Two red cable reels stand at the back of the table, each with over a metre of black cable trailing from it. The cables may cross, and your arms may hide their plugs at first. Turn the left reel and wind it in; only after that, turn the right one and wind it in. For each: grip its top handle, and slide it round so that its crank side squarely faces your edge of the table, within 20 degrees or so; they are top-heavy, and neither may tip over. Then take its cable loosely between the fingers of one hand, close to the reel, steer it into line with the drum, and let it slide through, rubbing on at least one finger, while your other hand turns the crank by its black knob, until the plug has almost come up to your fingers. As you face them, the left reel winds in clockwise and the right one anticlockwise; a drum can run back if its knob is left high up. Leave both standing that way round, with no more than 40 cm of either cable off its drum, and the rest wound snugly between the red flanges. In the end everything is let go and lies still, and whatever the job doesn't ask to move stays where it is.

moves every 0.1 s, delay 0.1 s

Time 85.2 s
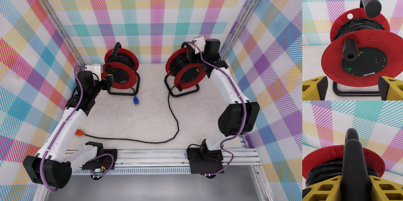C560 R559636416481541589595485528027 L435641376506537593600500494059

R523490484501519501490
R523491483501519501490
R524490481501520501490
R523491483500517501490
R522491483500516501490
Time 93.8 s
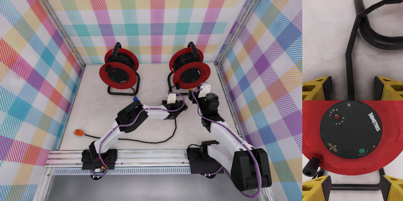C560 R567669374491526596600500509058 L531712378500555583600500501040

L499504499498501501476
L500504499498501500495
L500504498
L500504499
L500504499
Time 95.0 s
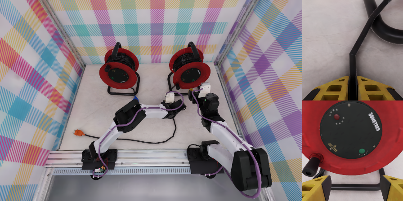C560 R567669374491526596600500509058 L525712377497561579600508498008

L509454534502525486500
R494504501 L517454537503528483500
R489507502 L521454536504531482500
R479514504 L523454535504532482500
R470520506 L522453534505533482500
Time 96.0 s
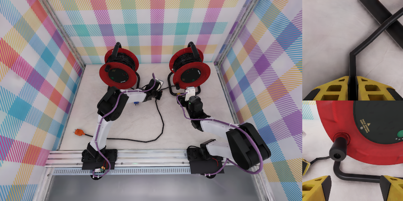C560 R550682375487533594599496515058 L514711397542572555585489449008

R489494509507506504500 L534460522510519488500
R492491509507506504500 L537464520510514490500
R492492508506505504500 L537464521510511490500
R491493507505504503500 L533464520510509490500
R493491508505503503500 L528464517510508491500
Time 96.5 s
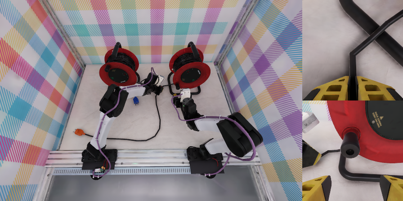C560 R546685375490531595599496512058 L518711404552571548577484438008

R494490508505503503500 L527465516510507491500
R495489508505502503500 L528465516511507491500
R495490507504502503500 L529465517511507490500
R495490507504502503500 L529465518511506490500
R495491507504502503500 L529465517511506490500
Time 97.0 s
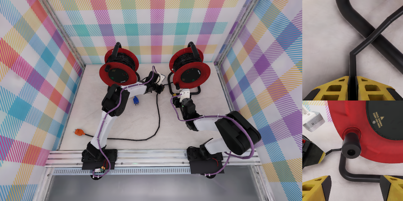C560 R545685376491530595599497511058 L520711406553571546577484438008

R496492506503501503500 L528464516512506490500
R498495503 L526464513512506490500
R499497501 L524464511511506491500
L524465511511506491500
L524465511511506491500
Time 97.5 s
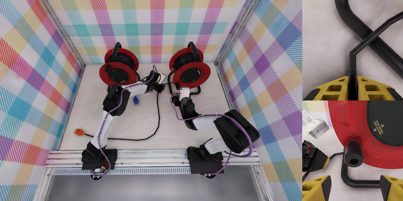C560 R544683377491527596600499509058 L521711408553571546576483437008

L523465511511506491500
L521466510511505492500
L517470508510503493500
L513476508508502494500
L509480507507501495500
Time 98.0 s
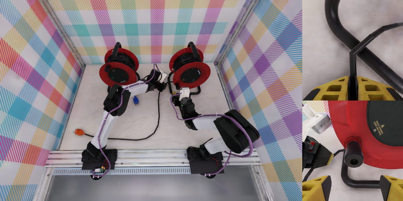C560 R544683377491526596600499509058 L525707409558567547573484433008

L505483507505500496500
L502487506504499497500
L500491504502499498500
L499493503
L499494502
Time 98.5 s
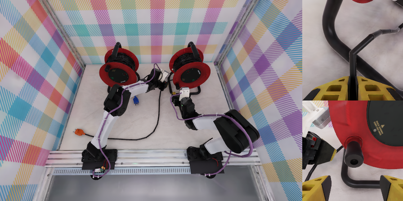C560 R544683377491526596600499509058 L527704410561563549571484432008

L498495501
L498495501
L498496501
L498496501
L499496500
L499496500
L500496500
L499496500
L500496500
L499496500
L505500502
L510503504
L516508507
L521521507
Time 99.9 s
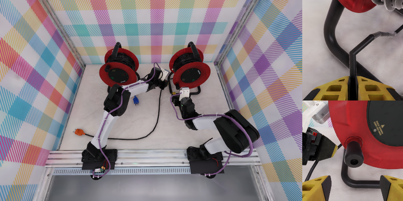C560 R544683377491526596600499509058 L528699412562559551571485431008

R499501508 L517541502495500504500
R498501517 L512559497493500506500
R498503523 L506557497493500506500
R500507522 L501552498494499506500
R503507519 L500548498495499506500
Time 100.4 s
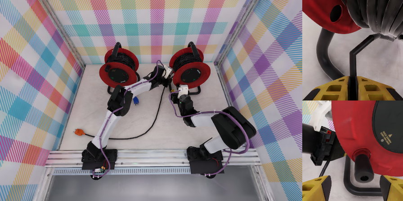C560 R542682382491526596600500509058 L534698415564556552570485430008

R502505516 L499548497494499506500
R502503512 L499547497494499506500
R502502510 L499548497494499506500
R503502510 L499549496494499506500
R503503512 L499549496494499506500
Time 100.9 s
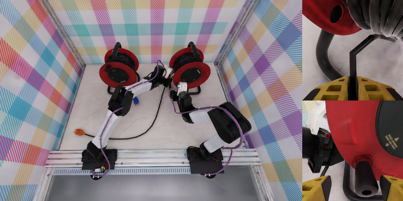C560 R541683386491527596600500509058 L535699416564556552570485430008

R504503513 L499550496494499506500
R503503512 L499549496494499506500
R503502509 L499548496494499506500
R503502506 L498547496494499506500
R504503504501501499460 L498546495494499506540
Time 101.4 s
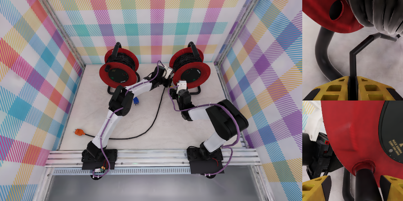C560 R541684389491527596600500509058 L535700416564556552570485430008

R505503504501501499460 L498546495494499506540
R502503503501500499475 L498546495494499506525
R498504502500499499488 L498544495495499505500
R497503501500498500488 L498536494495499505500
R497501500500498500488 L498521496497499503500
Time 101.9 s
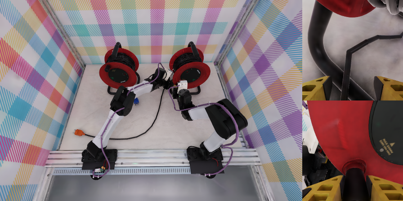C560 R543684390494527596600499506027 L535708415563560550570484431049

R497501500 L498507499
R497501500 L499505498
R497501500 L498505498
R496501500 L498505498
R496501500 L499505498
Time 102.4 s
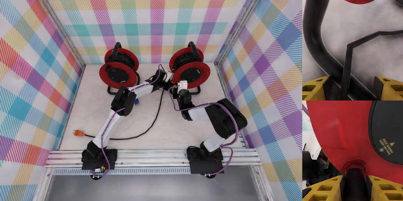C560 R543684391494527596600499506027 L535710415562561550571484431049

R496501500 L498505498
R497501500 L498505498
R496501500 L498505498
R496501500 L499505498
R496501500 L498505498
R497501500 L499505499
R497501500 L499505499
R496501500 L499504499
R496501500 L499504499
R496501500 L499504499
R497501500 L499504499
R496501500 L499504499
R496501500 L499504499
R496501500 L499504499
R497501500 L499504499
R497501500 L499504499
R496501500 L499504499
R496501500 L499504499
R496501500 L499504499
R497501500 L499504499
R496501500 L499504499
R496501500 L499504499
R496501500 L494517494496500504500
R497501500 L490530489493500506500
R505513497498499499490 L486541485490500509500
R513526494495499498490 L482551481487500511500
R515530493494499498490 L481555480486501512500
R524533493495500499490 L482553480487501512500
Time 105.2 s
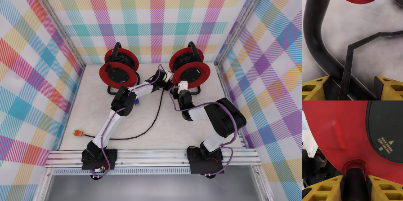C560 R545686391494527596600498506027 L535710415562561550571484432049

R532535493495500499490 L482553480487501512500
R539538493495501499490 L482553480487501512500
R532532493495501499490 L482553481487501512500
R530524494495501500490 L482553480487501512500
R533519495495501500490 L482553480487501512500
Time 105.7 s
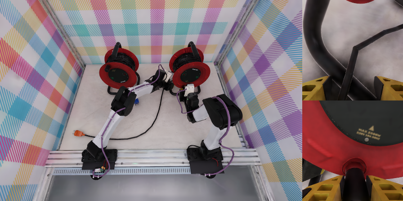C560 R556693391494526597600498506027 L535710415562561550571484432049

R540517496495502500490 L482553480487501512500
R543515497495503499490 L482553480487501512500
R540506498497502499490 L482553480487501512500
R539499499498503499490 L482553480487501512500
R540493501498503499490 L482553480487501512500
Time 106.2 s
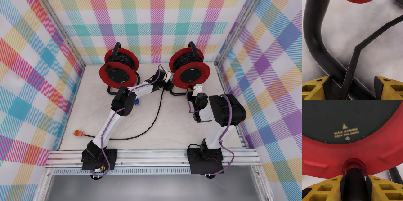C560 R568694392494525597600500507027 L535710415562561550571484432049

R541488502498503499490 L482553480487501512500
R538480503499503499490 L482553480487501512500
R535473504499503498490 L482553480487501512500
R532469505500503498490 L482553480487501512500
R531464506501503498490 L482553481487501512500
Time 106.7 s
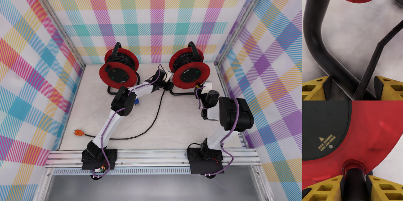C560 R582686394493522597600500507027 L535710415562561550571484432050

R524459506501502498490 L482553481487501512500
R519455505502501498490 L482553480487501512500
R514451505 L482553480487501512500
R511448505503500499490 L482553480487501512500
R502445504 L482553480487501512500
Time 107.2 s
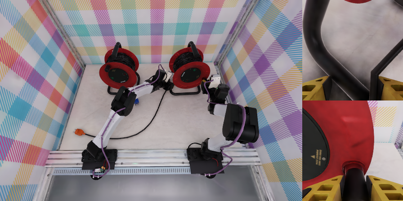C560 R589675396492522597600499509027 L535710415562560550572483432050

R495442502503499500490 L481553480488502512500
R490439501502499500490 L481554480488502513500
R490452499 L481554480488502513500
R481459498500499501490 L481553480487502513500
R474465496498499502490 L481553480487502513500
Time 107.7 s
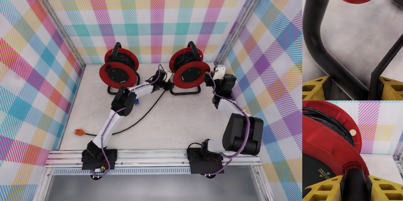C560 R587658398490522597599499511027 L535710415562560550572483432050

R469465495497499502490 L481553480487502513500
R461471493495499502490 L481553480487502513500
R455480492494500503490 L481554480488502513500
R455488491492500503490 L481554480488502513500
R454500490491501503490 L481554480488502513500
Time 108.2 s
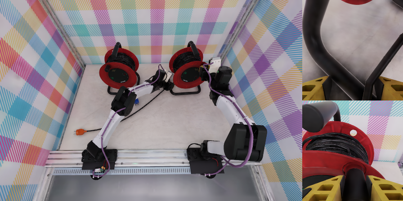C560 R575645398489522597599498512027 L536710415562560550572482433050

R455509489490501502490 L481554480488502513500
R456516487490502501490 L481554480488502513500
R458524487490503500490 L480554480488502513500
R460530488491504500490 L480554480488502513500
R463532489492505500490 L481554480488502513500
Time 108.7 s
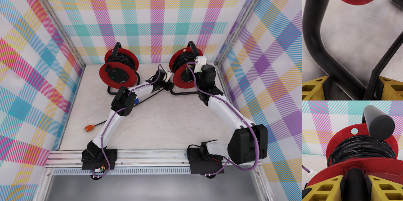C560 R556644396488526596599498513027 L536710415562560550572482433050

R468537490494505500490 L481554480487502513500
R472540490496505500490 L481554480487502513500
R477539491499506501490 L481554480488502513500
R483542491500506501490 L481554480488502513500
R487542492501506502490 L480554480487502513500
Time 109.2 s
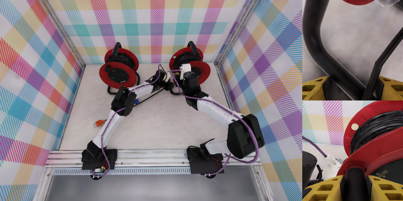C560 R541658393490532594599495513027 L536710415562560550572482433050

R490541493502505503490 L481554480487502513500
R496542493502504504490 L481553480487502513500
R502542493502504504490 L481553480487502513500
R505541493502503504490 L481553480487502513500
R504529494503502505490 L481553480487502513500
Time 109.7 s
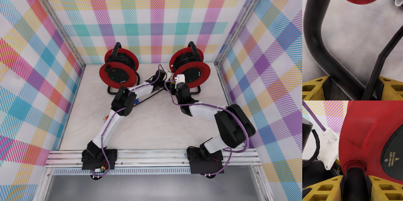C560 R539676391493533594599493510026 L535710415562560550572483432050

R508525494502502505490 L481553480487502513500
R512525494502501505490 L481553480487502513500
R516529493501500504490 L481553480487502513500
R519535493499500503490 L481552480487502513500
R523533493 L481552480487502513500
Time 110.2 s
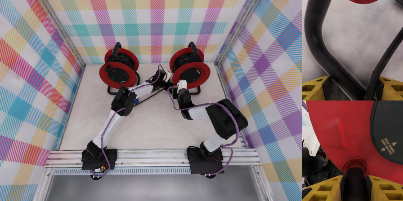C560 R544686391495530595600495507027 L535710415562560550572483432050

R528532493498501502490 L481553480487502513500
R531531493497501502490 L481552480487502513500
R533531493496501501490 L481552480487501513500
R536526495496501500490 L481552480487502513500
R539521496495502500490 L481552480487502513500
